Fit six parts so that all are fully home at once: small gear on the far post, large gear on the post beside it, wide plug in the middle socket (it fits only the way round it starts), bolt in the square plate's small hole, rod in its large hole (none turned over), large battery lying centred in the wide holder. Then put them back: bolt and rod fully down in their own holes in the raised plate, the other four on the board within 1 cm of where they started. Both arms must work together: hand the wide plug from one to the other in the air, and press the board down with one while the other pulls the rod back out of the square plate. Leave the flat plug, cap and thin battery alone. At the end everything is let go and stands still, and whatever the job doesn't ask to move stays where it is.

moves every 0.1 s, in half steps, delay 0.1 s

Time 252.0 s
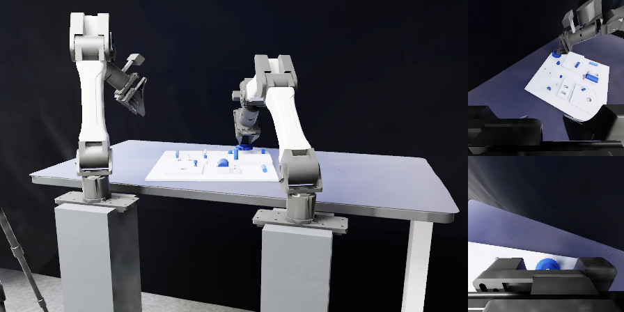C513 R512573632487560579599500516029 L426543605567565536549498413075

R500508497
R500508497
R500508497
R500508497
R500508497
R500508497
R500506497
R500504500
hold
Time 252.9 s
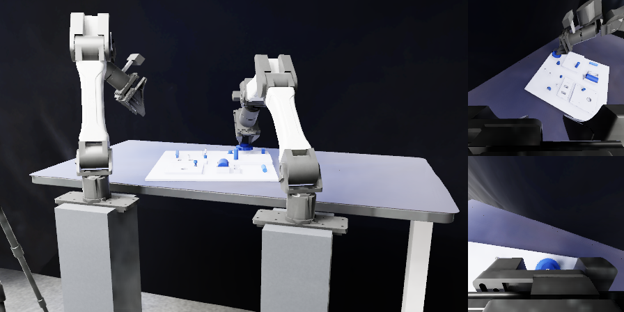C513 R512574631487560579599500516029 L426543605567565536549498413075

hold
R499510499
R496516499497500500490
R496518499
R494522497
R494528497494500500490
R494528497
R493530499
R493534499
R493534499
R494534497
R493534499
R493534499
R493534499
R493534499
R496532499
R497522500
R499506501
R497498503
R499498501
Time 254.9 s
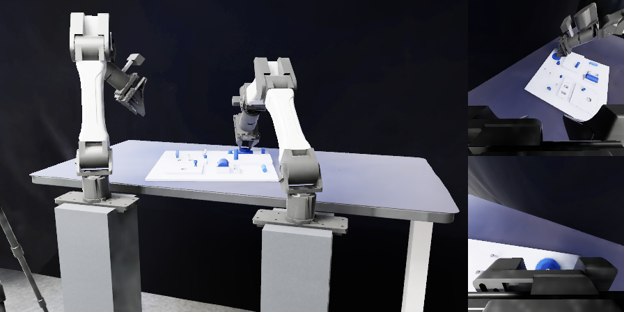C513 R512578631487562577599500516029 L426543605567565536549498413075

R499498501501500501523
R499498501501500501523
R499498501501500501522
hold
hold
hold
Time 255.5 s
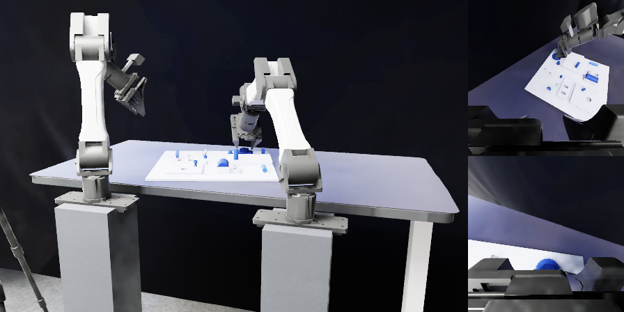C513 R512578631487562578599501516052 L426543605567565536549498413075

hold
R501488499
R503474497
R501438496499500499500
R501404496
R491374481499496499500
R481364461499494499500
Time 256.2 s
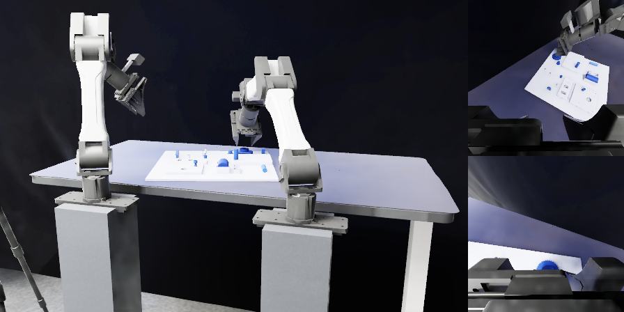C513 R512570633487561578599501516052 L426543605567565536549498413075

R469400429494490497480
R456422412494484497480
R444444404494482497493
R458464427497484497509
R460472434497484497500
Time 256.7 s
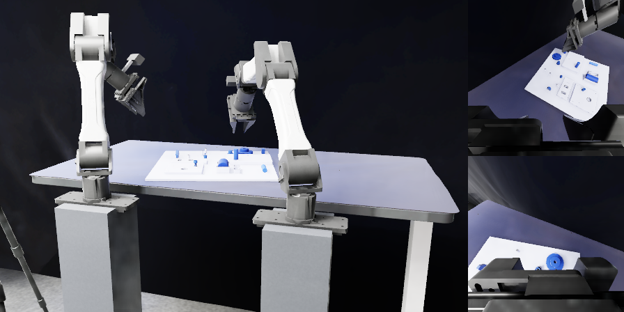C513 R505561620483565574598501522033 L426543605567565536549498413075

R462472431500484497500
R455464422501482499500
R465450444506484500500
R455440449510482501500
R453444444510482501500
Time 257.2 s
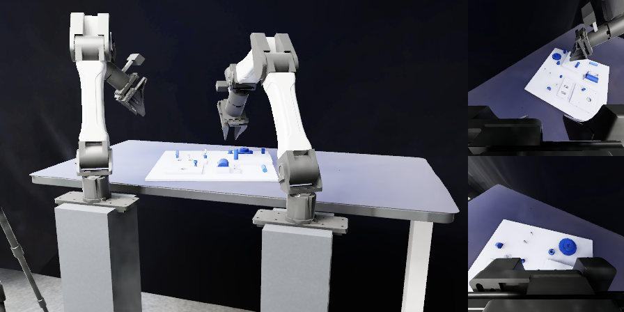C513 R498563608478569569596501529033 L426543605567565536549498413075

R452456425506480500500
R462460444506484500500
R460458445506484500500
R460460440507484501500
R456462423506482500500
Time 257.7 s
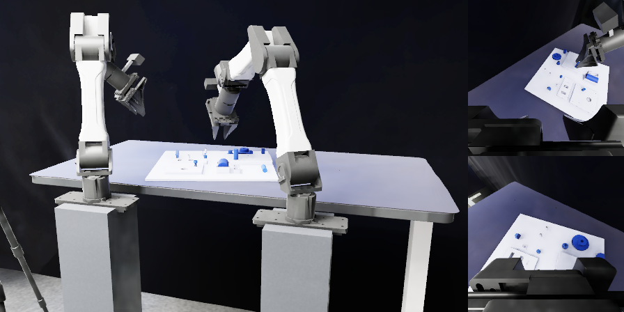C513 R490562596473570566593501537033 L426543605567565536549498413075

R464460441506484500500
R460458445507484501500
R462462441504484501500
R461468427503484500500
R456480423503482500500
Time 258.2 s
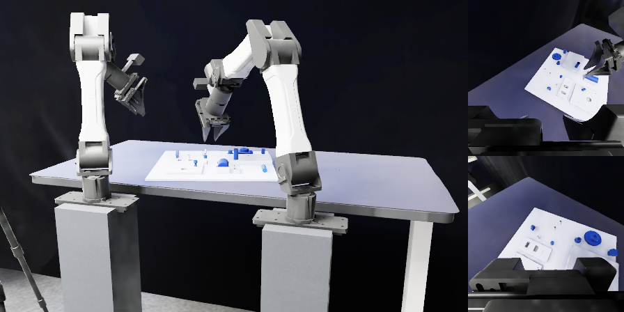C513 R482561585467571562589501546033 L426543605567565536549498413075

R458492424503484500500
R473492446503488500500
R487502470504494501500
R495502488507498504500
R498504493507500504500
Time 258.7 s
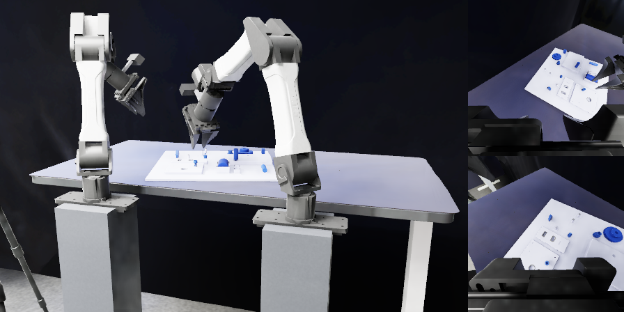C513 R475566574463573557584501553033 L426543605567565536549498413075

R500502497507500504500
R499498501507500504500
R499498501507500504500
R500502500
R501506499
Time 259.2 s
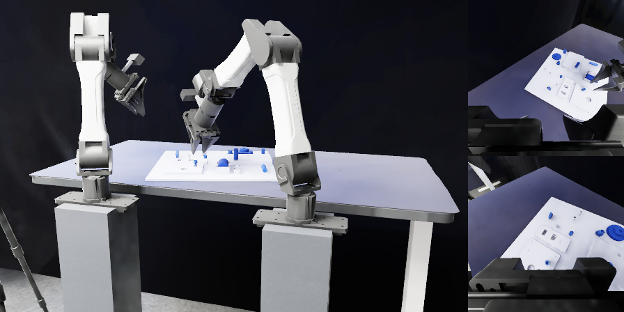C513 R475569574462572559585501553033 L426543605567565536549498413075

R501508499
R503512497
R501512496
R503510494
R503508494
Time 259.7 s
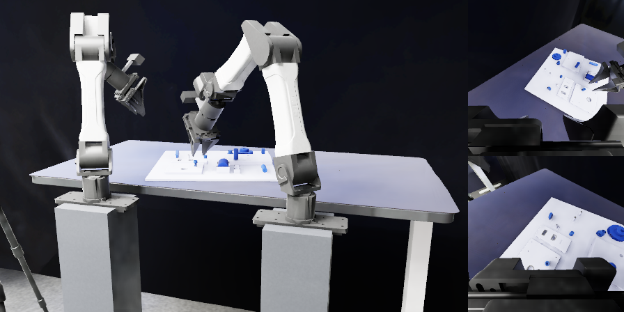C513 R475570574461570560585501553033 L426543605567565536549498413075

R503506494
R503506494
R504506493
R504506493
R504506493
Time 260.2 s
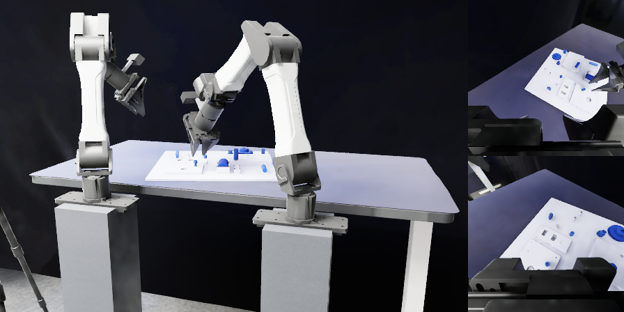C513 R475571574461570560585501553033 L426543605567565536549498413075

R501500496
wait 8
R497504506
R492508512
R488514519
R487518523
R484516526
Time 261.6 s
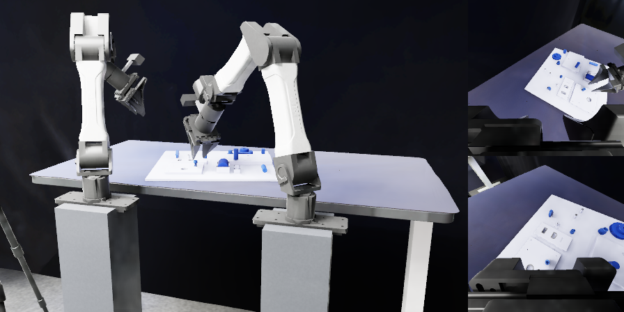C513 R475574574462572558585501553033 L426543605567565536549498413075

R484510526
R483504528
R484500526506502503500
R486502525506502503500
R486504522506502503500
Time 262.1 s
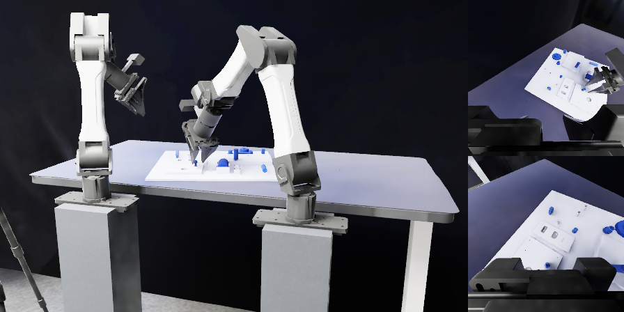C513 R474577575463573558585501553033 L426543605567565536549498413075

R487502521
R488498519
R490496518
R491496516
R491496516
R491496516
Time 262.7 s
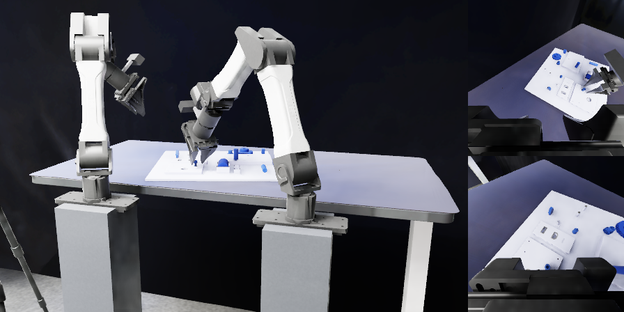C513 R474577576463572559585500553033 L426543605567565536549498413075

R492496515
R493496510
R497498506
hold
hold
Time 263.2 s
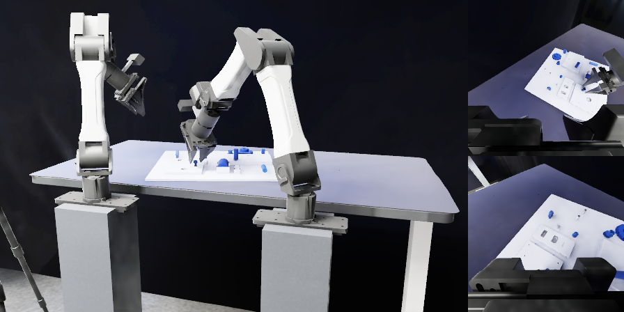C513 R473577578463571560585500552033 L426543605567565536549498413075

hold
R501502499499500499477
R500500500500500500477
R500500500500500500489
hold
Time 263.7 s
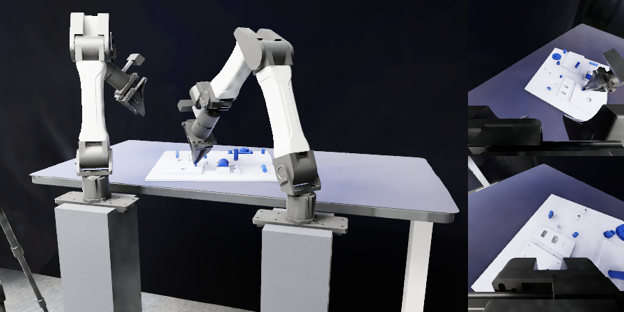C513 R473577578463571560585500552010 L426543605567565536549498413075

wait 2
R501500499500500500490
R501500499500500500490
R501500499500500500491
R501500499500500500491
R501500499500500500491
R501494501
R502488504
R502482504
R502474504
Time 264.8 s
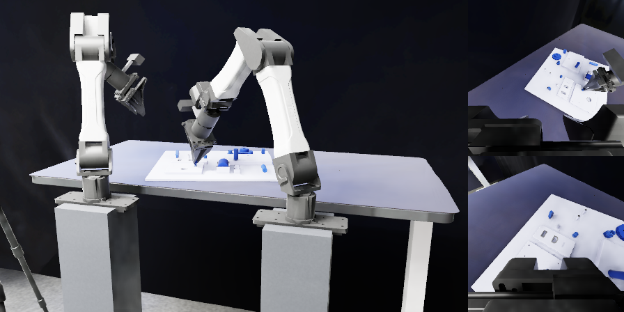C513 R473577578463571560585500552009 L426543605567565536549498413075

R500462503
R500452503
R500420503
R499390501
R521384516501506501491
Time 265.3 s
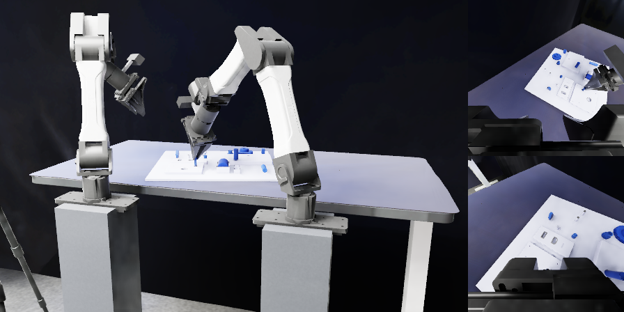C513 R472571579464572559585500552009 L426543605567565536549498413075

R547394526497512500491
R562426524491514498491
R586466527484518494491
R592492526480518493491
R589508529478518491491
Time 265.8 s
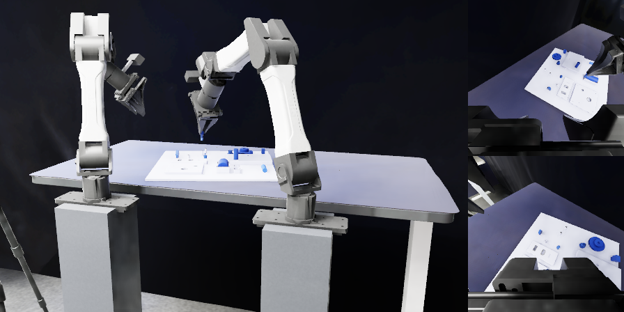C513 R481554588469570564590500544009 L426543605567565536549498413075

R563520517480512493491
R562526515478512494491
R562524518477512493491
R573514533478514494491
R562510524483512495491
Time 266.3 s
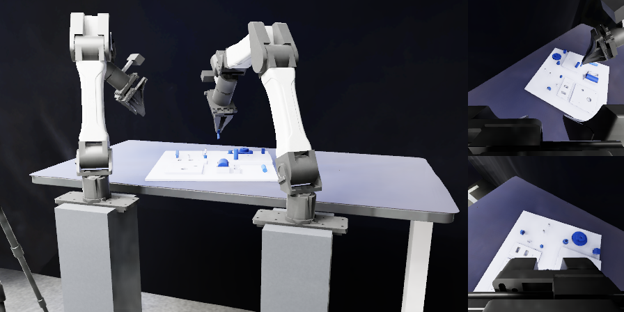C513 R493555597478576561594500534009 L426543605567565536549498413075

R566512519481514497491
R565516518480514495491
R572516530480516495491
R560516517481512497491
R566524514480514495491
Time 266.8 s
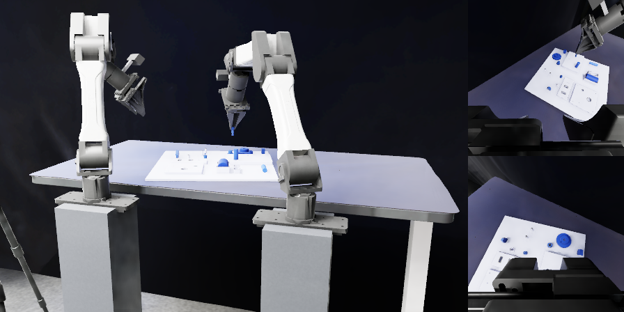C513 R505555607485579559597500524009 L426543605567565536549498413075

R564530512477514496491
R555530514480512495491
R545546503481510497491
R536556487481506497491
R522554485486504498491
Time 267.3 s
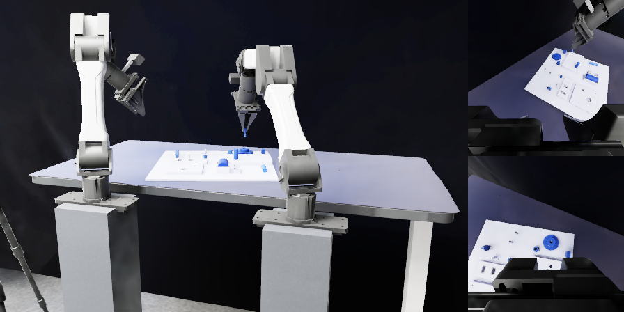C513 R513558612490583555598500517009 L426543605567565536549498413075

R515554486489502498491
R514554491490502499491
R513542498
R511532502
R513532504
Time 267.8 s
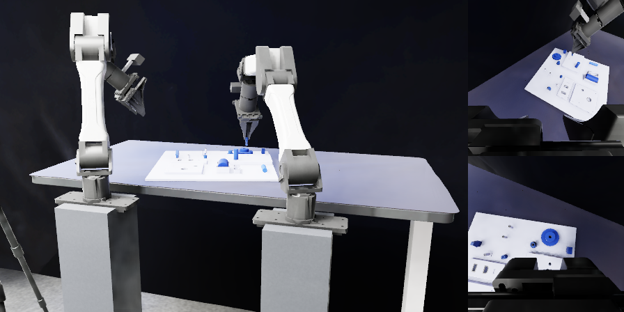C513 R513565610491585552598500517009 L426543605567565536549498413075

R513536501
R513534501
R513532501
R513526498
R513522498
